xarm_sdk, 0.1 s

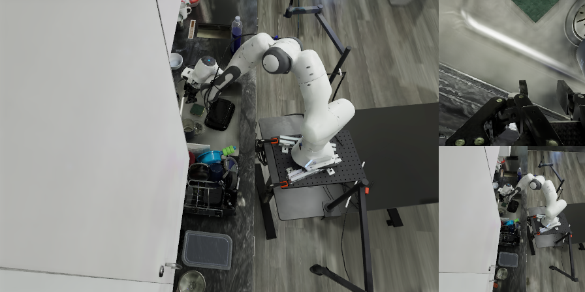R 593 -428 35, 39 -7 -92, -23 96 -17, 38. Camera 528 568 1369, -6 -45 -89, -99 11 1
arm.set_servo_cartesian([592.8, -428.4, 34.5, -169.6, 21.2, -162.8])
arm.set_gripper_position(372)

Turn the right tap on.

arm.set_servo_cartesian([585.9, -473.3, 83.5, -164.6, 20.2, -158.6])
arm.set_gripper_position(427)
